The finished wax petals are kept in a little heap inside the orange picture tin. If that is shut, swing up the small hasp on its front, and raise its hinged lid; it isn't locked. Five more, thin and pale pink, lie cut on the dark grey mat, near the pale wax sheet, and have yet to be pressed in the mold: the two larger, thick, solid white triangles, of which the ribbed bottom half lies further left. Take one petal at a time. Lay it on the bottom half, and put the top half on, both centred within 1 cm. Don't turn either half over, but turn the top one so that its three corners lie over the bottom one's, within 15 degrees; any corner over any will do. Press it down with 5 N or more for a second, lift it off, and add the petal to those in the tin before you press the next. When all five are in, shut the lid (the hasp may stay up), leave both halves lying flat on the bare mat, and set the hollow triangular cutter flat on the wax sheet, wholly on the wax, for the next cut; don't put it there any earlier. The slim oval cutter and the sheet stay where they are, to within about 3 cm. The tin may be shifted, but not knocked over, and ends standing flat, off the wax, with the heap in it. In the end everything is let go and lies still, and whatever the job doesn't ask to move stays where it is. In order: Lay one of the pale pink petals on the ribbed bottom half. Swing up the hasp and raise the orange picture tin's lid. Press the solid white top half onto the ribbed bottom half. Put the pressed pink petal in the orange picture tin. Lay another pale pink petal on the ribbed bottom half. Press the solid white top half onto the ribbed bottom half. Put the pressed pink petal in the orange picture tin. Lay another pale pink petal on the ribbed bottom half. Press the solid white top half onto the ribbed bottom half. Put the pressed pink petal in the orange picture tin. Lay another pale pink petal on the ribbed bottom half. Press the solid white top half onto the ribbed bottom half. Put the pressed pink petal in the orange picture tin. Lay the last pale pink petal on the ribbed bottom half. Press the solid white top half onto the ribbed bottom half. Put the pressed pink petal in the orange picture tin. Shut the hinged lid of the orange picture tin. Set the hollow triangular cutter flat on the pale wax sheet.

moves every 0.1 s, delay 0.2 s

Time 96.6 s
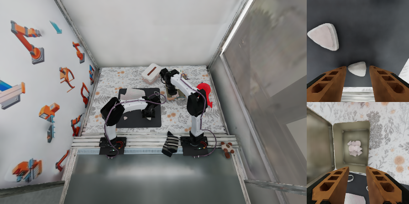C561 R536709387523595522513520403034 L483740338500600499600500502048

L500500500500499500494
L500500500500499500494
L500500500500499500488
L500500500500499500488
L500500500500499500488
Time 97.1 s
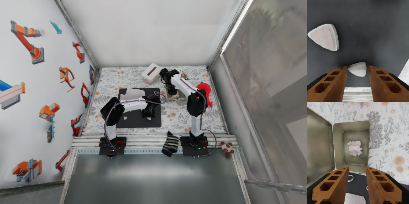C561 R536709387523595522513520403034 L483740338500600499600500502039

L500500500500499500488
L500500500500499500494
L500500500500499500494
L500491500500500500494
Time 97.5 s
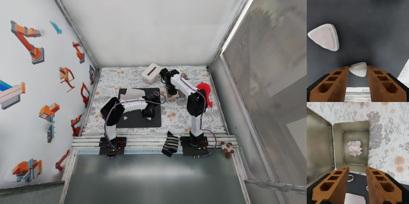C561 R536709387523595522513520403034 L483740338500600499600500502037

L500482500500500500504
L499467502
L497453504
L486450521
L473454534501499499500
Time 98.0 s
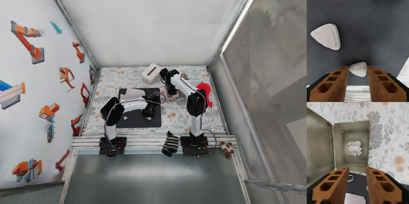C561 R536709387523595522513520403034 L483737338499600498600501503037

L465468537
L467479532
L479486519499506500500
L489489513500507500500
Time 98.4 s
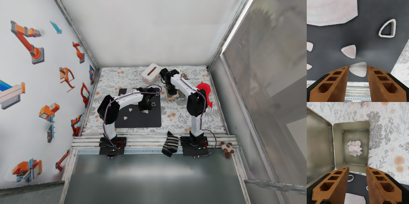C561 R536709387523595522513520403034 L474730351500600499599500510037

L496490506500506500500
L500491502500505500500
L501491500500504500500
L501491500500504500500
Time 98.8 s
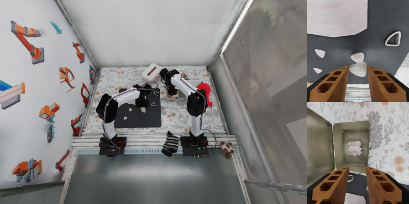C561 R536709387523595522513520403034 L471730354500600499600500508037

L501491500500503500500
L501491500500503500500
L501492500
L500494499
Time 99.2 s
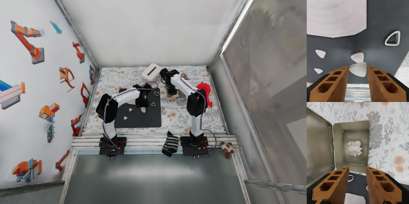C561 R536709387523595522513520403034 L471729355500600499600500506037

L499497499
L499498499
hold
L501498500
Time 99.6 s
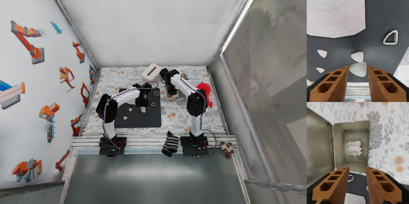C561 R536709387523595522513520403034 L471728354500600499600500504037

L501498501
L501498501
L501498501
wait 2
L500508501
L499517502500499500500
L498523502
L498529502
L498530501
L499528502
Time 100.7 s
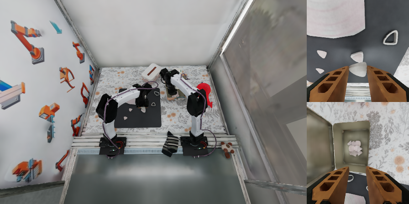C561 R536709387523595522513520403034 L471729354500600499600500504037

L499524502
L499521502
L498519501
L498518500
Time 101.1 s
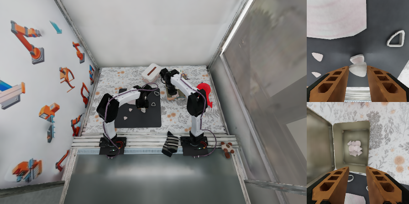C561 R536709387523595522513520403034 L471733355501600500600499505037

L497518499
L497517499
L496517499
L497514499
